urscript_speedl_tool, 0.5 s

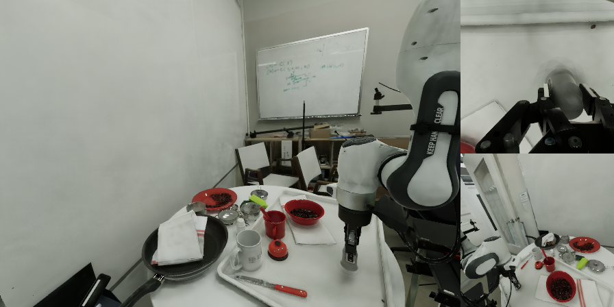R 325 450 455, 2 100 -1, -58 0 -81, 37. Camera 527, -2 25 97, 100 7 0

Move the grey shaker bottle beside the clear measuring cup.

speedl(in_tool([0.017, -0.114, 0.002, 0.00, 0.00, 0.01]), a=5)
rq_move(255)
